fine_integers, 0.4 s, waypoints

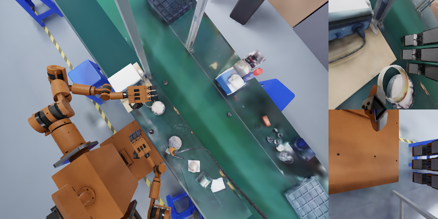R 88 45 -166, -17 -9 -98, -77 -61 19, 91, tips -130 -40 142, -194 -141 126, -173 -173 123, -147 -198 111. L 404 294 83, -4 16 -99, 96 26 0, 70, tips -130 52 135, -172 141 123, -135 159 128, -110 184 116. Camera 424 53 1168, 5 8 -100, 81 -58 -1
8775,4474,-16647,26786,-13040,-1626,9052,-13022,-4003,14153,-19419,-14110,12614,-17341,-17324,12290,-14650,-19825,11060,40356,29358,8261,-18256,-23887,-1509,6964,-13019,5182,13548,-17213,14066,12331,-13538,15853,12822,-11028,18373,11634

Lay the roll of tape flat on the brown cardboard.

8754,4408,-16694,26817,-13035,-1586,9138,-13022,-4004,14153,-19537,-14193,12580,-17541,-17469,12199,-14792,-19936,10994,45027,37129,6092,-18861,-23341,-2032,6886,-13070,5171,13545,-17260,14099,12277,-13527,15843,12825,-11023,18368,11634
